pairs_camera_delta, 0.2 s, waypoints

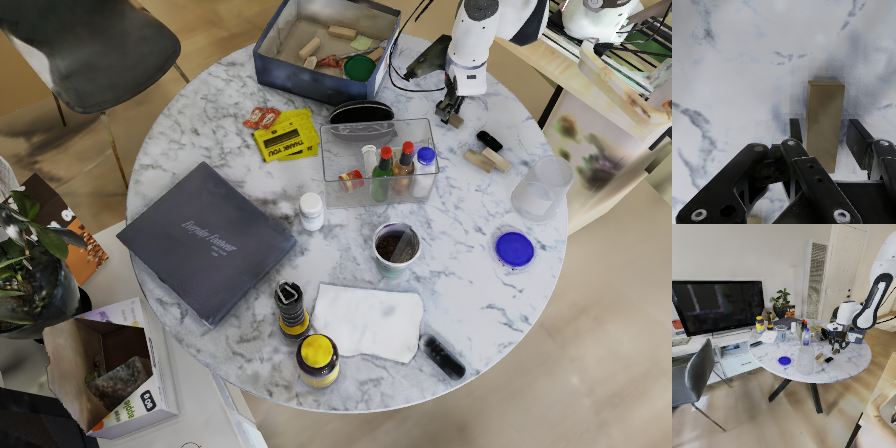R 293 -280 1345, 1 45 89, 67 -67 33, 41. Camera 1094, 0 -45 -89

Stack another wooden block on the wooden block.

position x=+1 y=-7 z=-20 grip=+1
